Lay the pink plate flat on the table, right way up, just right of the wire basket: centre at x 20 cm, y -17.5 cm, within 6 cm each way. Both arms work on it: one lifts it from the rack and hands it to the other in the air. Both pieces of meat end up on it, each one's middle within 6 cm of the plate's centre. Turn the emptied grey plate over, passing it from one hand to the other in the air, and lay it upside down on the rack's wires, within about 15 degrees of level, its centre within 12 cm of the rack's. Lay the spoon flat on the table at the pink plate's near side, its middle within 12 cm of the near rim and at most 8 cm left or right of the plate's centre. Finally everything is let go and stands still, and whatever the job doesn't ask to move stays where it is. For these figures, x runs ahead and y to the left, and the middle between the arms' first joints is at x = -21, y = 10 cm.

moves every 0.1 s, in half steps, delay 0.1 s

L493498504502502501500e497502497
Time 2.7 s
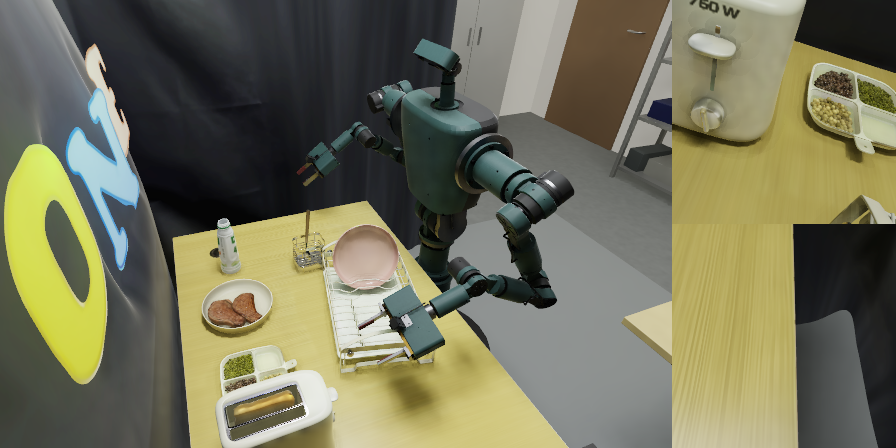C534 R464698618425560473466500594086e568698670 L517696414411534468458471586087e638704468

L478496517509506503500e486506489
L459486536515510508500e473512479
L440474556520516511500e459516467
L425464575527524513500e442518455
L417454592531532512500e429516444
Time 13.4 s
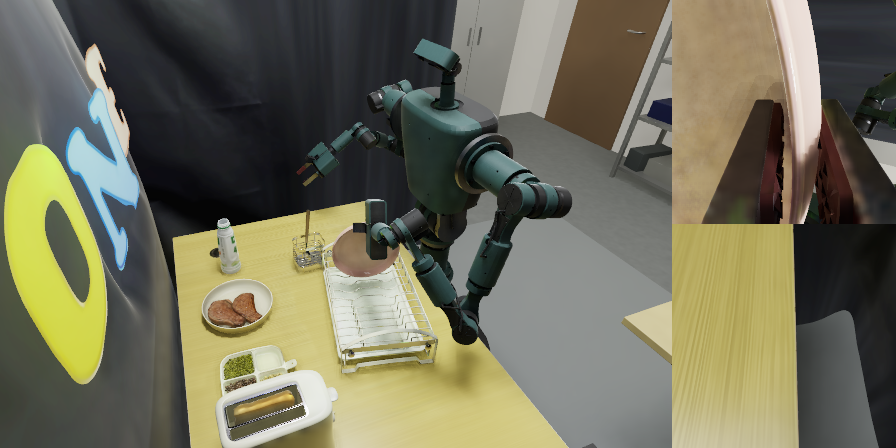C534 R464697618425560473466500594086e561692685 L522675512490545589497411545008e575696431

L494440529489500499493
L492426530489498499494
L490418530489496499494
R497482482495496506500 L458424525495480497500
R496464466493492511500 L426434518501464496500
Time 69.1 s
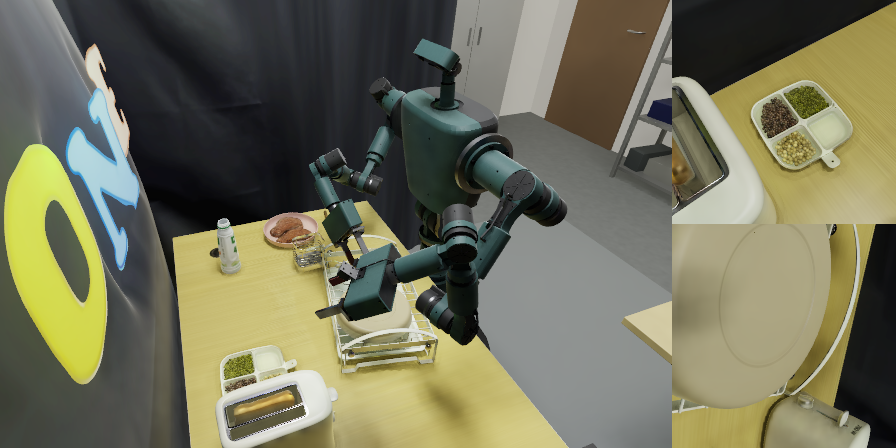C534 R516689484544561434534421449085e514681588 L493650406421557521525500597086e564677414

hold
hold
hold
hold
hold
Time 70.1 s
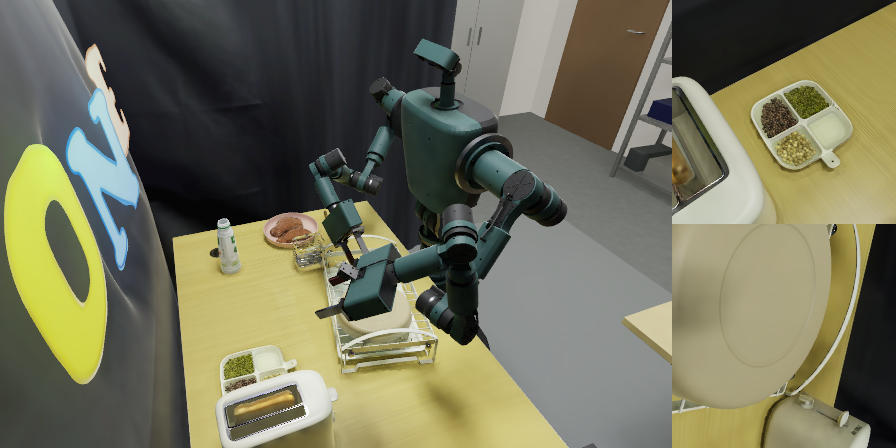C534 R516689485544561434534421449085e514681588 L493650406421557521525500597086e564677414

done
